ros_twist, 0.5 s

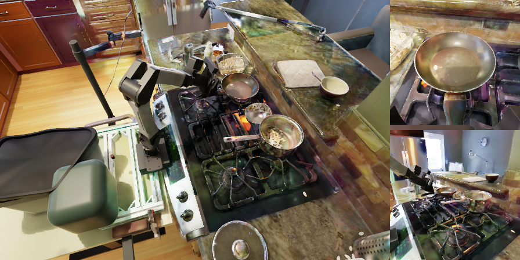R 365 201 112, 85 12 -52, 14 -99 1, 49. Camera 60 -525 865, 16 56 -81, 96 -28 0

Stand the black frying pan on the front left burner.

twist: {linear: {x: 0.005, y: 0.001, z: -0.012}, angular: {x: 0.00, y: 0.00, z: 0.00}}
gripper: {position: 0.049}
